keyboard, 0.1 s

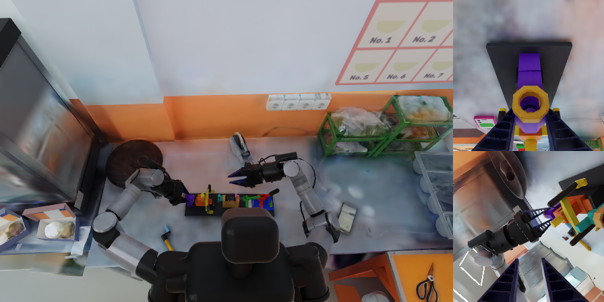R 27 1084 518, -93 37 4, 29 80 -53, 29. L -185 1222 478, 46 89 0, 1 -1 100, 34. Camera 1320, 1 85 53, 100 -1 0

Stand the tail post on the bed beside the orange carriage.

L> z14
